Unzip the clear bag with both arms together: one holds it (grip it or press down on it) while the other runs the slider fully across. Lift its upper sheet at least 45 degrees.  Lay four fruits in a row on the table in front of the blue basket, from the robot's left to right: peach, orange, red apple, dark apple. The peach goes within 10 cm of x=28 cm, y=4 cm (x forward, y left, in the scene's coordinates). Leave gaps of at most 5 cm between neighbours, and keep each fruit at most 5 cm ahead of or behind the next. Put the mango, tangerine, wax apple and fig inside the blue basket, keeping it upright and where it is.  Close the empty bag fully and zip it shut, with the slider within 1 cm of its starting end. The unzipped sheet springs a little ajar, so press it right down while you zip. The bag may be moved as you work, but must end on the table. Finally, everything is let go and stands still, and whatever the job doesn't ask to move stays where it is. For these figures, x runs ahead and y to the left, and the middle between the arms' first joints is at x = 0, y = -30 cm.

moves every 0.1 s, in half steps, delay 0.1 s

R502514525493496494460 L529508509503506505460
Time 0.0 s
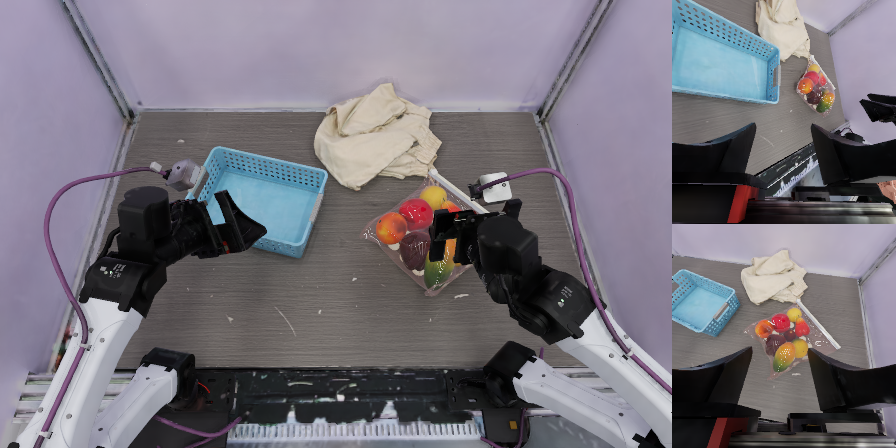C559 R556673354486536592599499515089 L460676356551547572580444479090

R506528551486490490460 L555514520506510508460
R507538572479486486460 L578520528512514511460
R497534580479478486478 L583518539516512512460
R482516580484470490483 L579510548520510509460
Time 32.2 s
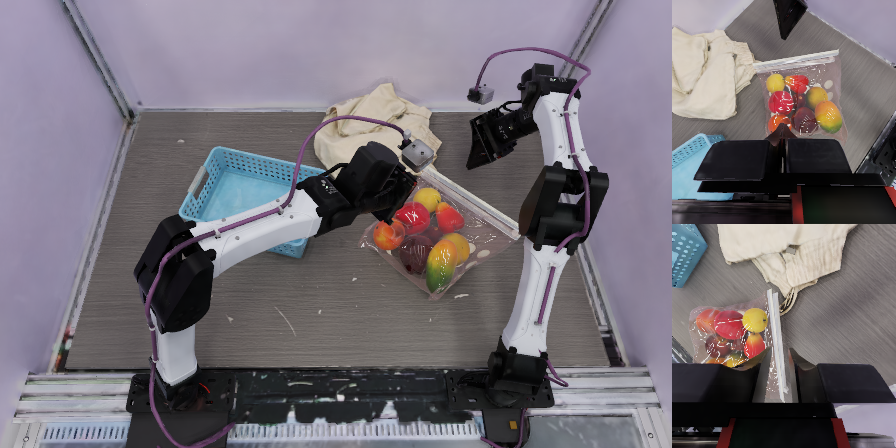C559 R578706416441578523570534563029 L532687377565555553563501422000

R436534542494504542500 L454454487515500483500
R436530542496504542500 L456452487515502483500
R454526536499502531500 L452452486515502483500
R472522528501502519500 L449460483514502485500
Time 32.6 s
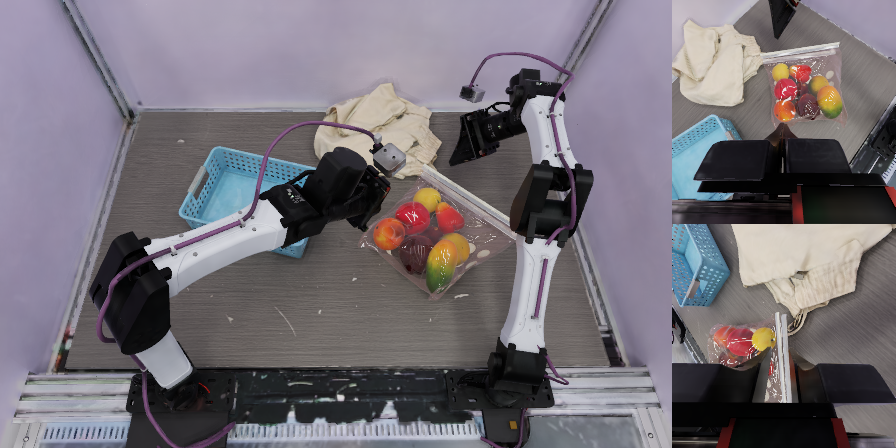C559 R571708421430568522565547560029 L522683373565553554564500423000

R488520516501500511500 L449470483511502488500
R495516513502500507500 L447474481511502490500
R496518509 L447478481508502492500
R498520508 L446484478508502494500
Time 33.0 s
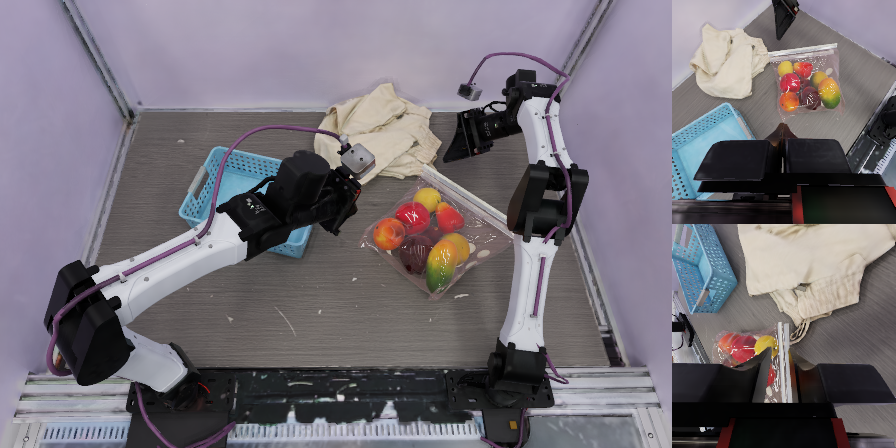C559 R569708422427564523563550560029 L510677368567549556564500423000

R500522506 L444484478506502493500
R501522502 L444484478506502493500
R500522498 L446488478506502493500
R501516496 L444488478505502495500
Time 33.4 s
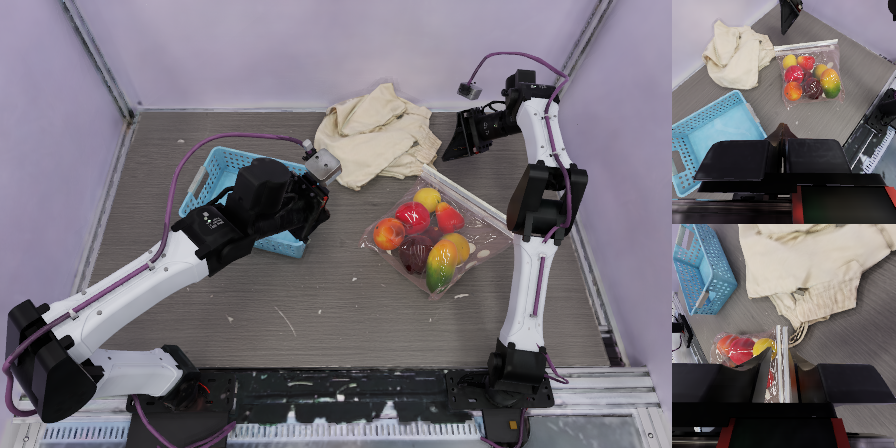C559 R568710424426563524562550561029 L495672362567547558566500425000

R501508496 L446490478505504495500
L451490482505504497500
L471498491505504497500
L483502494502506499500
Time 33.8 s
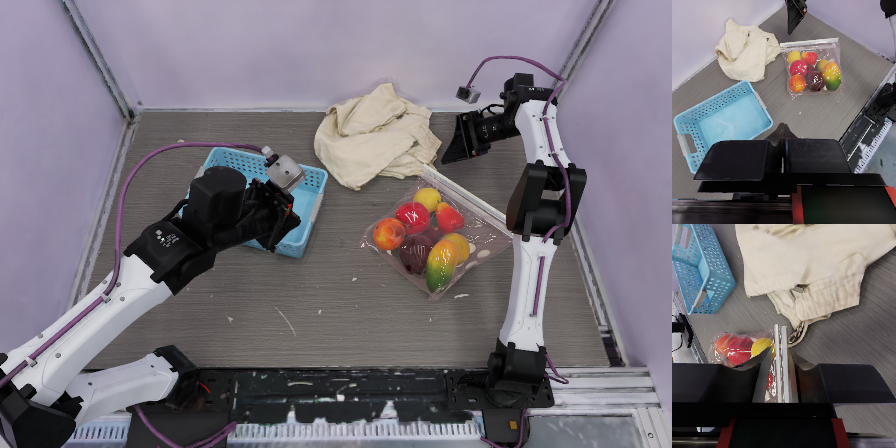C559 R568711423426563523562551560029 L484668356566544560567500426000

L488506497
L487506501
L491502504505504497500
L497500505505504497500
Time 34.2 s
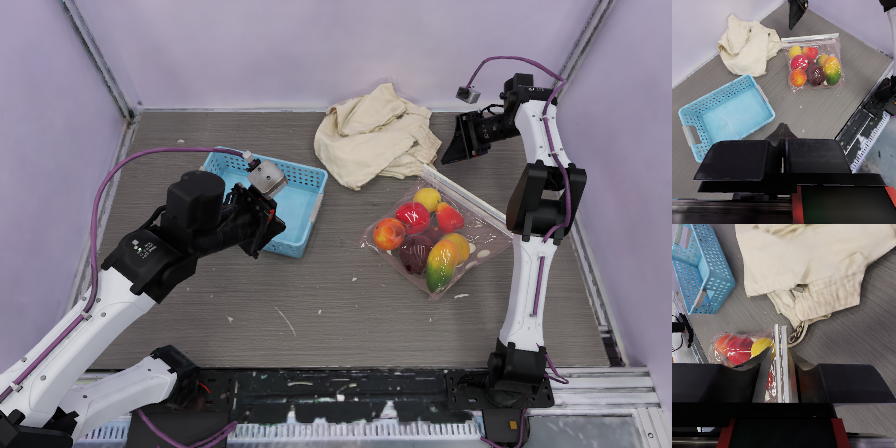C559 R568711423426563523562551560029 L478667353566546560567500426000

L502502509505504497500
L505502514505504497500
L504500516505504497500
L504500516505504497500
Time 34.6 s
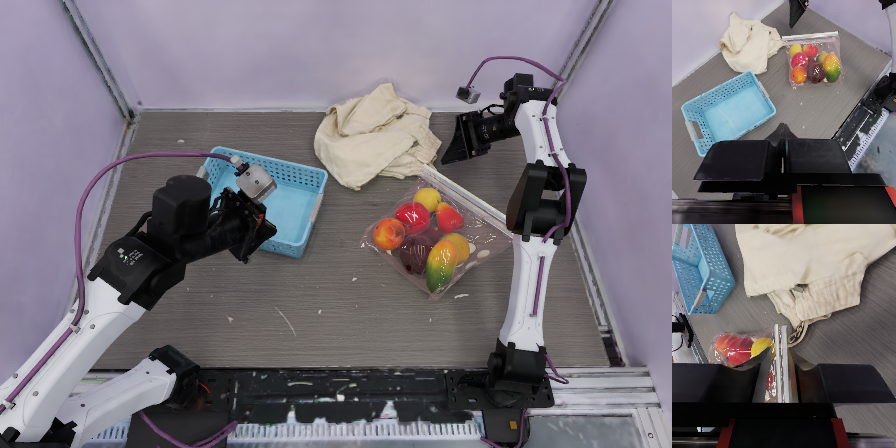C559 R568711423426563523562551560029 L475667352566546560567500426000

L506500516505504497500
L512500517505506497500
L517500521505506497500
L521500524507504498500
